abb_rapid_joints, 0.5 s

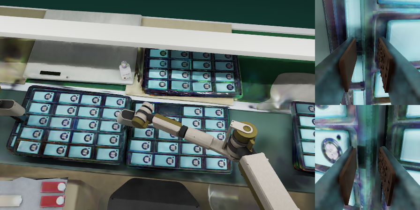R joints -20 107 -50 -102 -61 -113, 490 168 93, 4 38 -92, 0 -92 -38, 24. L joints 16 23 -64 -98 75 5, 484 712 97, 0 -12 -99, 0 -99 12, 23. Camera 70 -13 1261, 43 3 -90, 9 -100 1
T_ROB_R: MoveAbsJ [-20.1,107.2,-50.2,-101.6,-60.6,-113.4], vmax, fine, tool0;
T_ROB_R: g_MoveTo 23.6;
T_ROB_L: MoveAbsJ [15.6,23.0,-64.1,-97.9,74.6,4.7], vmax, fine, tool0;
T_ROB_L: g_MoveTo 22.9;

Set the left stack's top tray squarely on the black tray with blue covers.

T_ROB_R: MoveAbsJ [-20.6,107.8,-49.0,-101.7,-60.3,-114.0], vmax, fine, tool0;
T_ROB_R: g_MoveTo 23.0;
T_ROB_L: MoveAbsJ [16.2,23.4,-63.8,-97.7,74.1,4.4], vmax, fine, tool0;
